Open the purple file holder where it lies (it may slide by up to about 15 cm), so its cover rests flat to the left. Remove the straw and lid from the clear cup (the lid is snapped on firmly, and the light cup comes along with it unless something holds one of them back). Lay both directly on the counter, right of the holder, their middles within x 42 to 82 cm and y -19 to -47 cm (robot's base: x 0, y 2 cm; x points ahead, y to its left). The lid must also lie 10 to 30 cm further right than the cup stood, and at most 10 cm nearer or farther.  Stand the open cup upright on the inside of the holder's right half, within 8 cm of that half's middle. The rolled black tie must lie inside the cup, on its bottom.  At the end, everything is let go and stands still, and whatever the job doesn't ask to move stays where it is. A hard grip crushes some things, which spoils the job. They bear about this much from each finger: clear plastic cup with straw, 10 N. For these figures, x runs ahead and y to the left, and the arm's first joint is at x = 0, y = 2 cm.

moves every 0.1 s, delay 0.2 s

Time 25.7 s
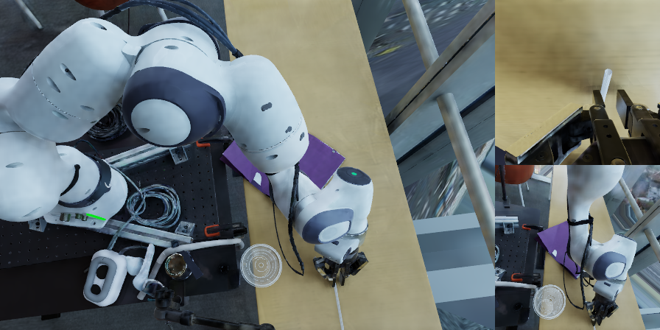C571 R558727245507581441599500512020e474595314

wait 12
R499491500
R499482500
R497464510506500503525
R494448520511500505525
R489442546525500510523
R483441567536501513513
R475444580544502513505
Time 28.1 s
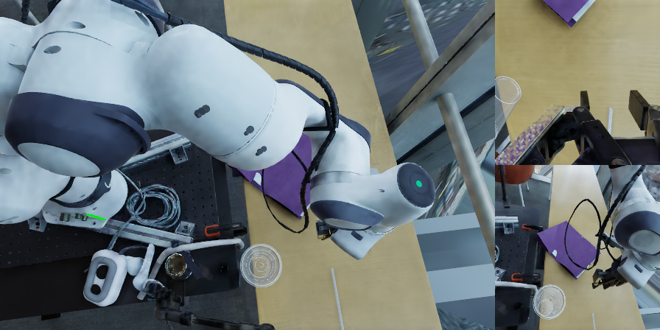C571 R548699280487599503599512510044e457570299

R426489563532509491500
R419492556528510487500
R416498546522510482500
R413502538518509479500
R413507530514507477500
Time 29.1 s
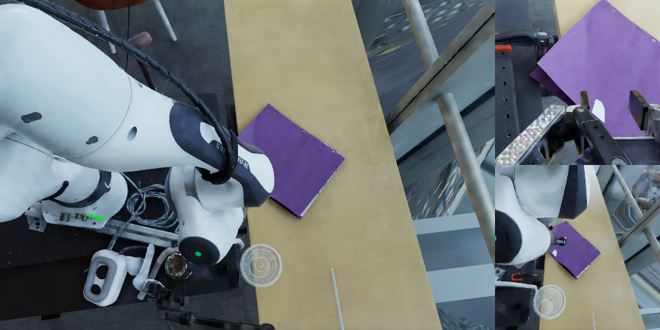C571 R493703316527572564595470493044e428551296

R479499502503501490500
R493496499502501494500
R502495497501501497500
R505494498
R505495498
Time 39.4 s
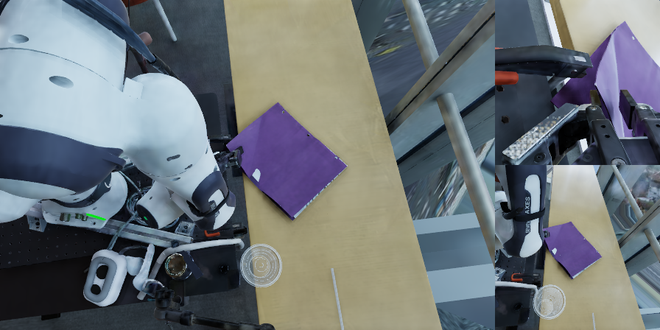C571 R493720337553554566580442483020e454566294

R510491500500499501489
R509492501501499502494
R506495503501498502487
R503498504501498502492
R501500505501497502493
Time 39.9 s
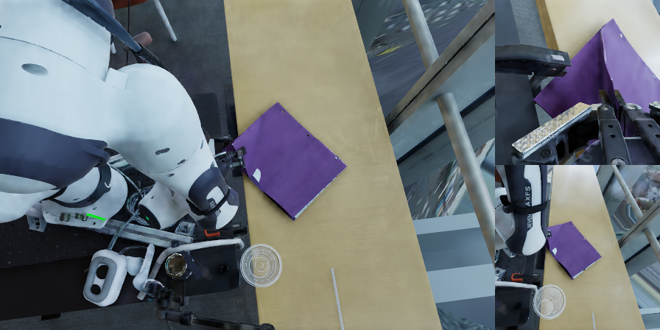C571 R496717336555553564579441482006e451564294

R500501506501497502500
R500501506501498502500
R500501506501498502500
R501501506
R501501505
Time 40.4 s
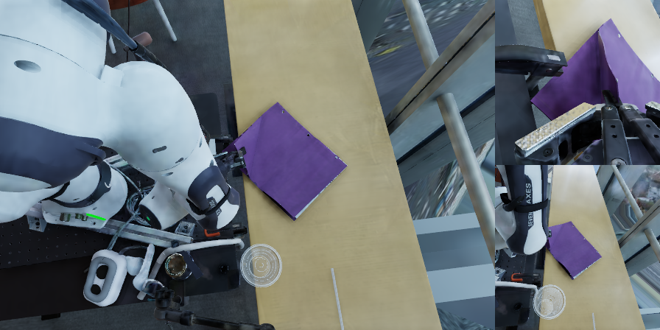C571 R496717336554554565579442482002e450564294

R501501503
R500501502
hold
hold
hold
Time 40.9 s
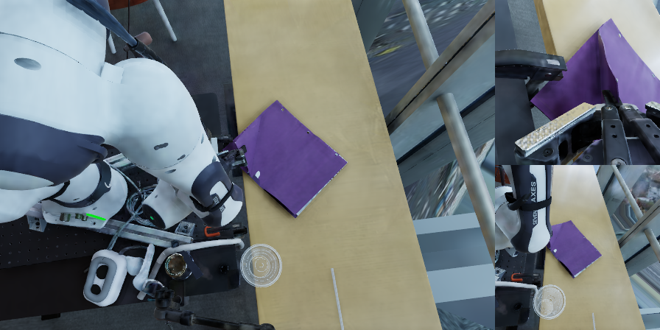C571 R497717337553554566580443483002e449563296

hold
R501494500497498501498
R503487500494497503498
R508472498487492505498
R514457496482488506498
R519448491480483505498
R522445487480480503498
R521451484481478502498
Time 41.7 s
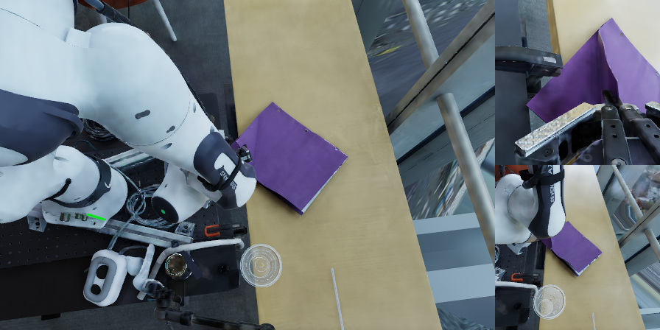C571 R499711336540567562585448502002e441558300

R519459482482477502498
R517467483483476502498
R517473485484476502498
R516477487485475501498
R515479487485475501498
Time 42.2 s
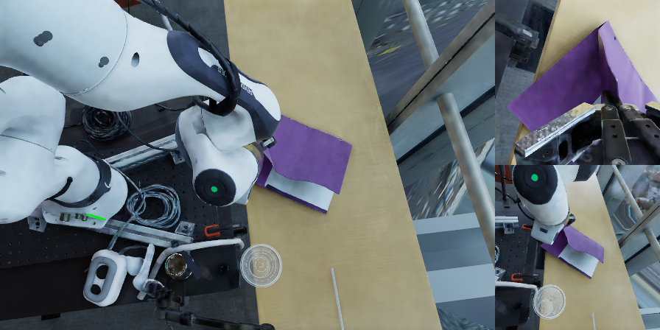C571 R509693331518584551577456545002e424550304

R514480489486475502498
R512481491487474502498
R509481494487474502498
R506482495486474502498
R502484497485474502498
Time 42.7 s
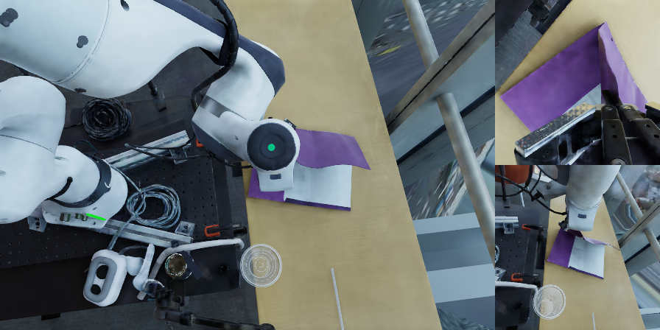C571 R517685328507593537558467574002e422550304

R500484499485474501498
R495485504483475500498
R492486508482476500498
R484487519479479499498
R479488528476482497498
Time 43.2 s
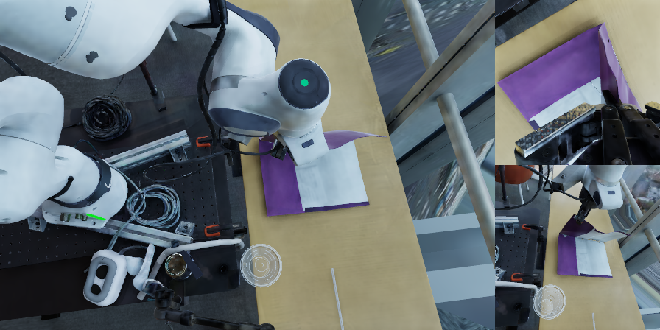C571 R521678329504599516529484594002e420549305

R473493540472486496514
R468498547469489495500
R466506549467491495500
R468512548466493495493
R475519546465494495489
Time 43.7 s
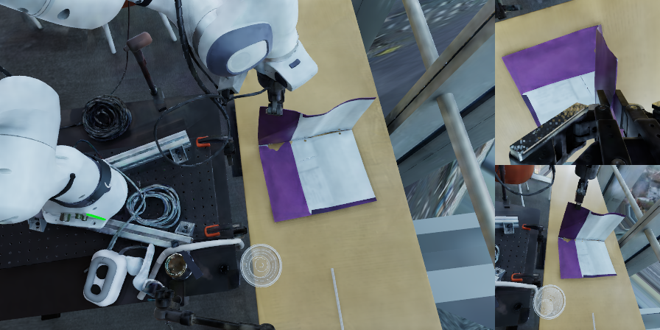C571 R514674348516597483510516598016e417549311

R481526547465494496491
R486538547467498498539
R488548546470501500540
R488560540476509503537
R486568535482516504529
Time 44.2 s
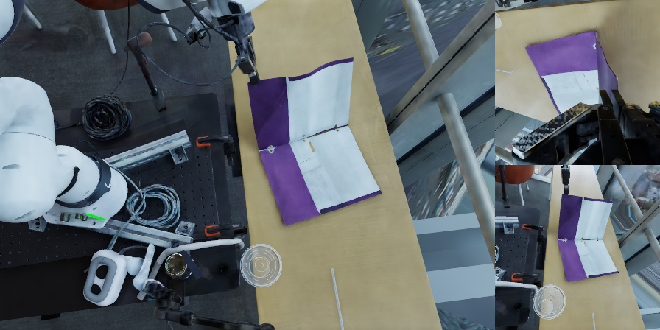C571 R502678370532580449507552585016e428556322

R488575527485520505520
R490577522487521505511
R492579516488520505500
R491580513490520506500
R489565516492517506500
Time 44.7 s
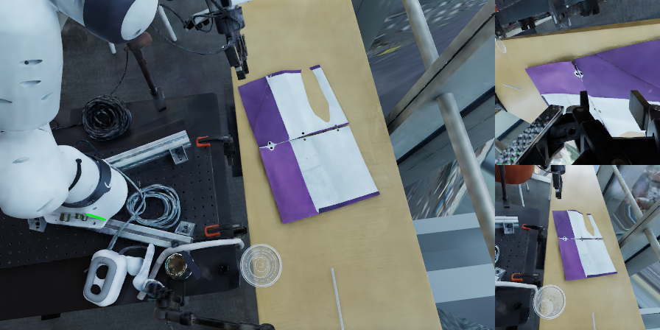C571 R496702385522572434522562575045e448576341

R487549519493514507500
R485526526494510506500
R484510531494507506500
R486502526494504506500
R487500518494503506500
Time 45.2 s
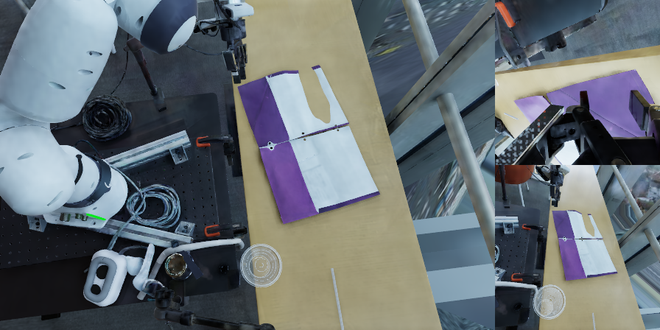C571 R492718396513571431532563571045e454595354

R491503504494503506500
R494506493494503507500
R497507486494503507500
R497507483494503507500
R496506483494503507500
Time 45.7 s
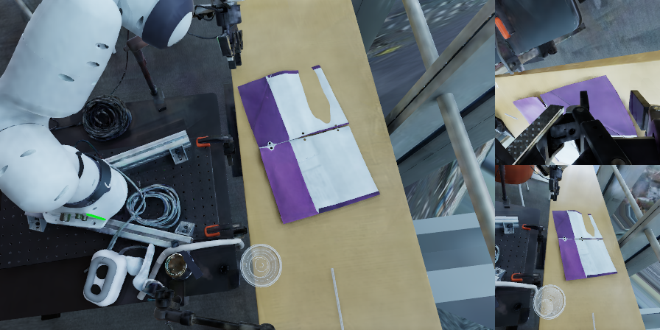C571 R490717405513571431533563570045e451600359

R494505483494502507500
R496505487495501506500
R498503492497500505500
R499501497499500503500
hold
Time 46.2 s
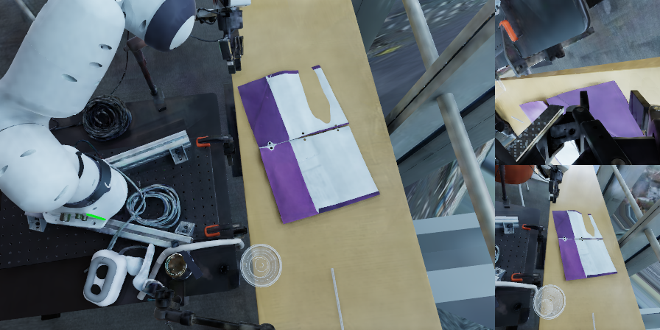C571 R489719401508568427531568566045e452602360

R500498501
R500498500
hold
hold
hold
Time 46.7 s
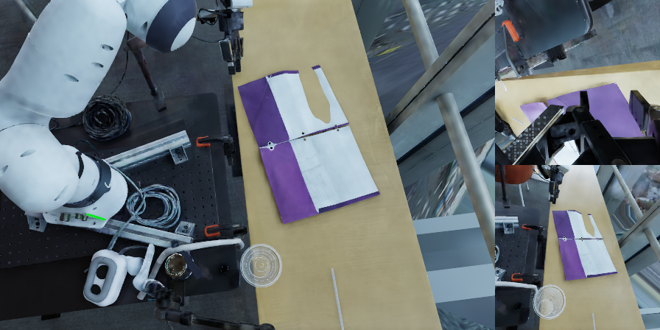C571 R489719401507568427530569566045e452603360

hold
hold
hold
hold
hold
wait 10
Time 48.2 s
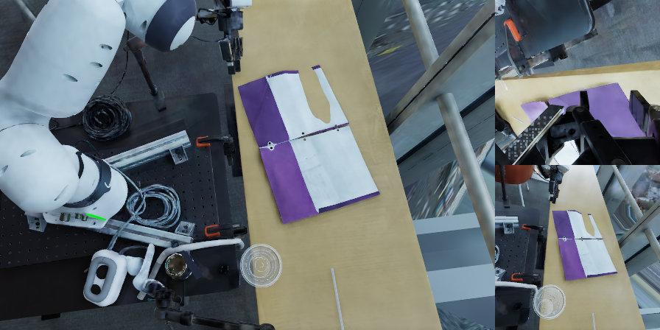C571 R489718400507567426530569566045e452601359

R501492499
R501483497
R501461490
R500443484
R501433468497500502475
R501430454493499504475
R502436437490498507477
R502444426487497508487
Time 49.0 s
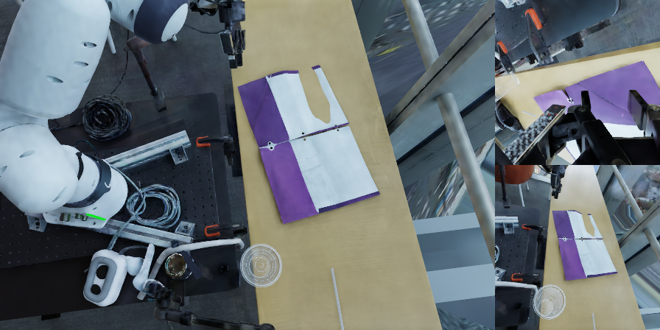C571 R491701394507566425532570564033e450590354

R503455413486497509500
R504464405486497509500
R505476405485497509500
R506485409485496509500
R508494415484495509500
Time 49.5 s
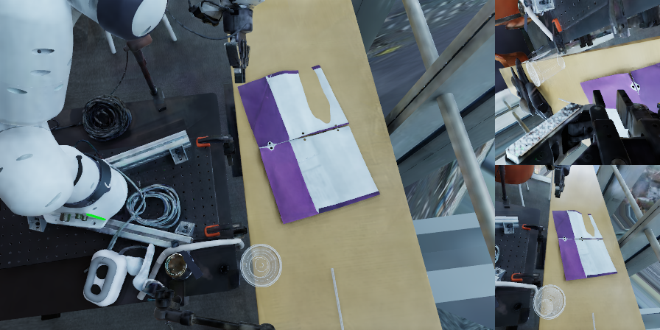C571 R495684360501551414525583549019e448575342

R509501421484494509500
R511508422484494509500
R512513422484494509500
R514518420485494509500
R516524419485494510500
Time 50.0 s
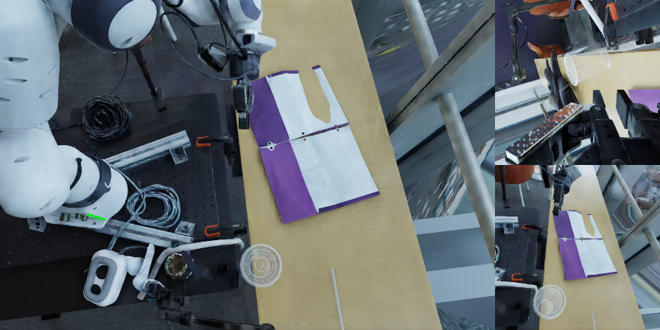C571 R497685330499533405517593532019e450573336

R517528419486495510500
R518531420485495510500
R519532421485495510500
R520532422485495510500
R518529439488495509500
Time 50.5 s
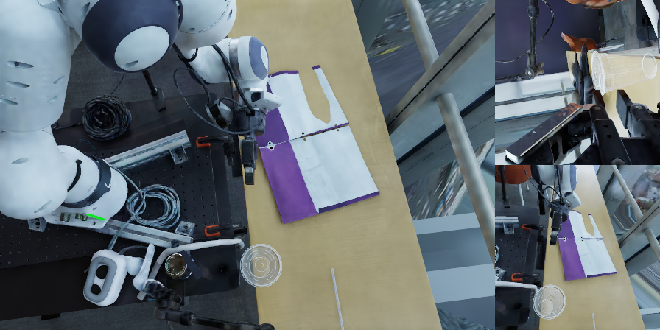C571 R501691296499512401508599512019e457577332

R517525455491495507500
R516518479495495505500
R516513496498496503500
R516509506500496502500
R517508509501496501500
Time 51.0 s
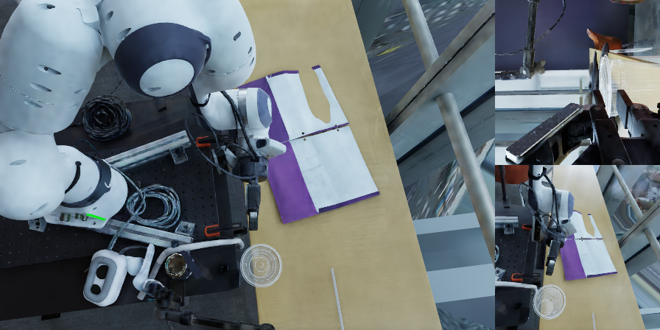C571 R502697276499499400501600499019e464585330

R516507509501496501500
R516508509501496502500
R513507508501497502500
R508507506
R504505503
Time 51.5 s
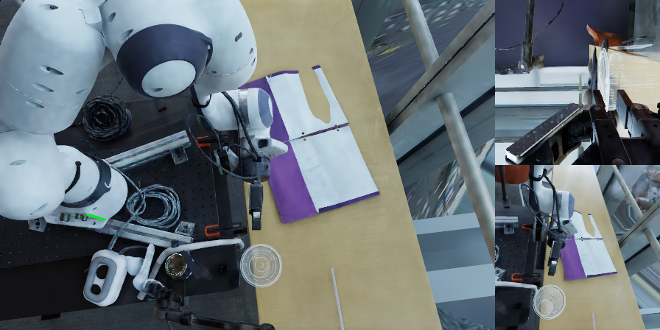C571 R506698277502500400500600500019e465586330

R501503501
hold
hold
R500498499
R500497499
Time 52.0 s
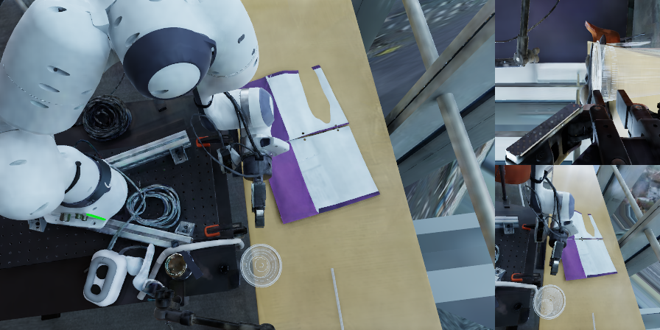C571 R507700278503500400499600500019e466588331

R499498499
R499498499
R499498499
R499498499
R499498499
R499498499
R499498499
R499498499
R499498499
R499498499
R499498499
R499498494
R499498488
R499499481
R499500477
R499502475
R499504475
R499504480
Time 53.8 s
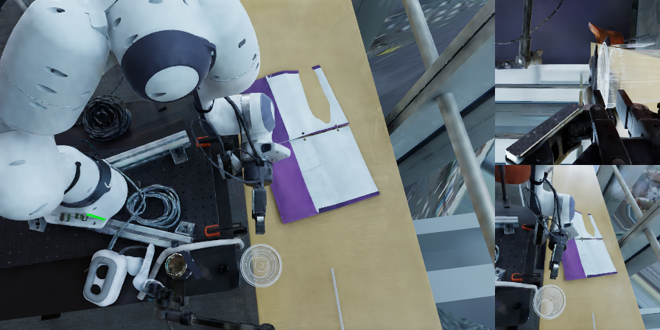C571 R507698272502498400499600498019e466587329

R499504485
R500504492
R500504497502499499500
R501505500502499499500
R501505500502499499500
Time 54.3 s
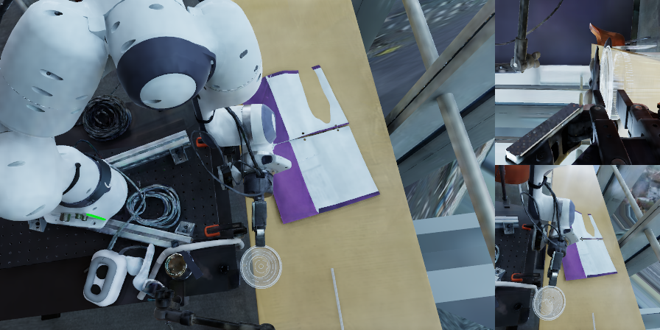C571 R507698266502498400498600498019e467587327

R501505500502499499500
R501505500502499499500
R500504500
R500503500
hold
hold
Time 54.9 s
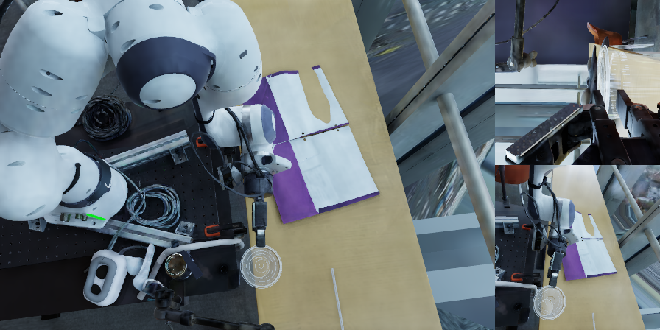C571 R507699266502500400498600499019e467587327

hold
hold
hold
R500499500500500499480
R500499500500500500480
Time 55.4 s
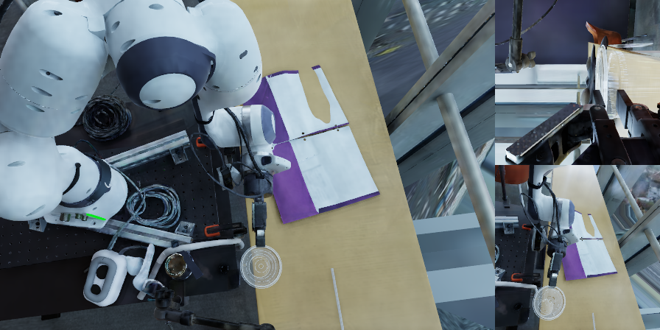C571 R507699266502500400499600500019e467586326

R500499500500500500483
R500500500500500500492
R499501500500500500493
R500501500500500500493
R500501500500500500493
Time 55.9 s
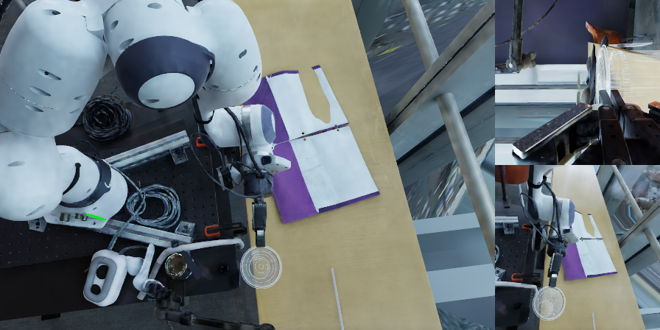C571 R507699266502500400500600500006e466585326

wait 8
R500493501
R500485501
R500466501
R500447501
R495443507500508501493
R489444513500516502493
R480460523500532502493
R476475532500543503493
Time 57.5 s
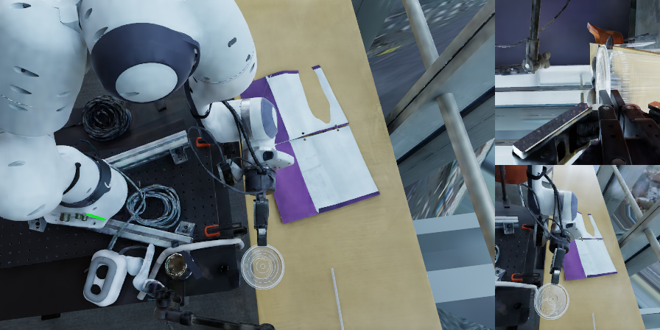C571 R507687267498501400502600501006e462580325

R476489539500550504493
R479499542500554504493
R479505542500556505493
R481509541501557505493
R482509542502557506493
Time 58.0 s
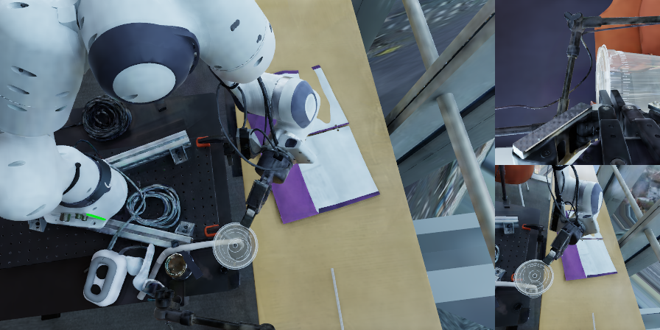C571 R495678278444503417505600500006e464582323

R484507544502557505493
R483506549501547504493
R482505552501536504493
R486514543501521504493
R490523532501511504493
